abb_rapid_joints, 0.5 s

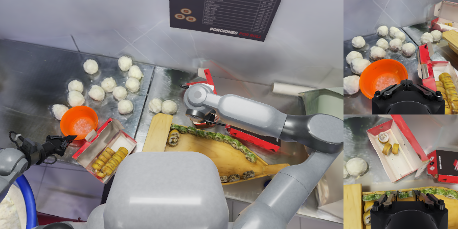R joints 30 45 -69 108 164 -5 83, 462 -161 168, 20 -11 -97, -29 -96 5, 35. L joints 144 -12 -86 -112 -59 13 21, 409 345 146, 61 -46 -64, -60 -80 0, 0. Camera -22 -46 1253, 43 1 -90, 0 -100 -1
T_ROB_R: MoveAbsJ [30.4,44.8,-69.3,108.4,164.0,-5.5,83.4], vmax, fine, tool0;
T_ROB_R: g_MoveTo 34.6;
T_ROB_L: MoveAbsJ [144.0,-12.1,-86.1,-112.0,-58.8,13.0,21.3], vmax, fine, tool0;
T_ROB_L: g_MoveTo 0.0;

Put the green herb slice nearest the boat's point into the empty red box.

T_ROB_R: MoveAbsJ [33.8,39.7,-73.1,112.7,164.7,-12.8,80.3], vmax, fine, tool0;
T_ROB_R: g_MoveTo 35.8;
